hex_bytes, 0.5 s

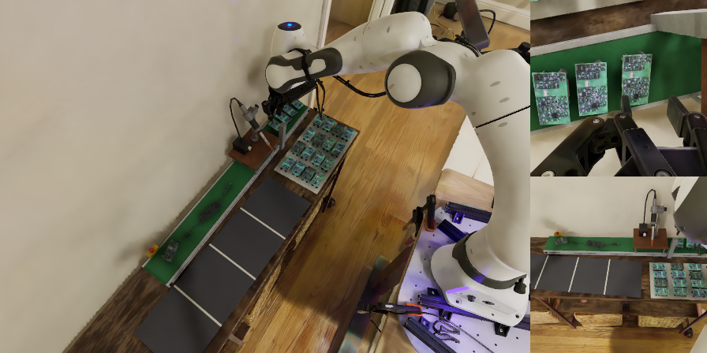R 36 880 792, -10 99 -9, -70 -14 -70, 40. Camera 993, 0 86 51, 100 0 0

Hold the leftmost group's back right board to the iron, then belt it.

AB47C25417F87FB8118BA
